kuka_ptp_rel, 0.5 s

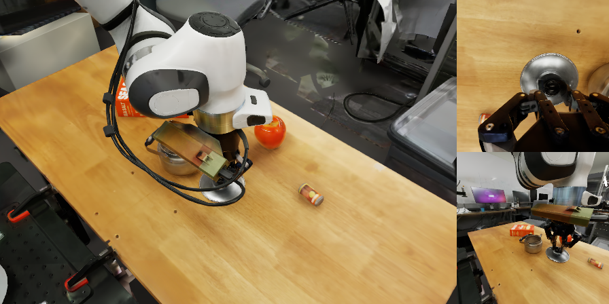R joints 0 13 -17 -139 12 153 -33, 473 -156 108, 2 1 -100, -8 100 0, 25. Camera 145 -503 701, 48 48 -74, 71 -71 0

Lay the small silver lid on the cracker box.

PTP_REL {A1 4.78, A2 -1.52, A3 1.46, A4 1.10, A5 -1.90, A6 -2.54, A7 6.97}
GRIP(0.0)
